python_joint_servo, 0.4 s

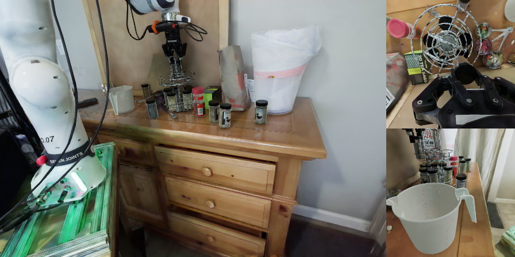R joints 23 10 18 -106 -4 113 5, 459 385 220, -1 0 -100, -61 79 1, 45. Camera 216 -591 348, 26 85 -45, 94 -33 -9
arm.servo_j([0.399, 0.166, 0.320, -1.842, -0.072, 1.980, 0.093])
arm.gripper.move(0.045)

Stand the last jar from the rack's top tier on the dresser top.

arm.servo_j([0.404, 0.136, 0.323, -1.776, -0.072, 1.889, 0.104])
arm.gripper.move(0.005)
